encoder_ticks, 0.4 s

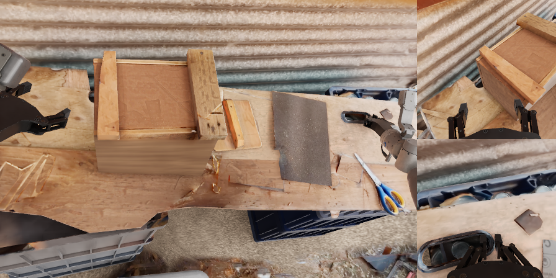R joints 46 59 -58 -44 71 18 3, 597 -634 17, 75 -25 -61, -21 -97 13, 13. L joints -116 93 105 -114 -83 41 -21, 465 286 279, 68 -51 -53, -60 -80 1, 72. Camera 144 201 871, 38 -29 -88, -10 -96 27
2569,2720,1383,1544,2855,2256,2079,13,724,3103,3247,753,1102,2520,1813,72

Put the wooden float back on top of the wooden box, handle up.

2570,2720,1383,1544,2854,2257,2080,14,722,3110,3244,770,1126,2519,1774,72
